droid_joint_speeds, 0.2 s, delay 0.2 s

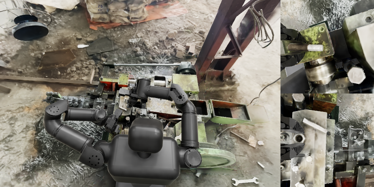R joints 75 -178 -72 -79 -74 50 30, 448 140 27, -1 35 -94, 100 4 0, 26. L joints -135 64 -155 -145 149 28 57, 218 222 -21, 0 0 -100, -30 -95 0, 22. Camera -179 20 1173, 55 2 -84, 6 -100 1

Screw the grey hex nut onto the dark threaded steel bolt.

[-0.29, 0.11, -0.13, -0.12, -0.09, 0.13, 0.15, 1.00, -0.41, 0.10, 0.01, -0.06, 0.37, 0.21, 0.16, 1.00]
